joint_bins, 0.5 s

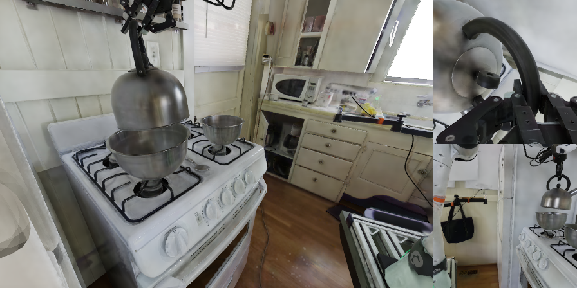R joints 2 15 -7 -74 26 119 46, 757 32 383, 53 32 -78, 66 42 62, 18. Camera 401 392 331, 32 -84 -43, -93 -37 4

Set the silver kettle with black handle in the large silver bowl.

130 127 129 126 126 129 130 0
